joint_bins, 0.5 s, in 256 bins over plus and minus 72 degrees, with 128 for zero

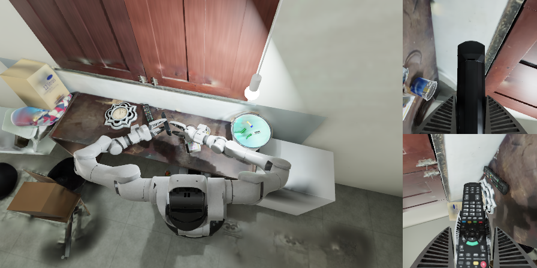R joints -51 -54 -72 -120 152 4 -4, 486 138 242, 46 85 -25, -32 -11 -94, 70. L joints 28 71 104 -71 -152 50 -47, 526 194 222, 55 -83 -8, 32 11 94, 47. Camera -200 -41 1403, 49 0 -87, 2 -100 1

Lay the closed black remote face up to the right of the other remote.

130 136 127 135 127 128 127 105 128 128 128 128 128 128 128 86
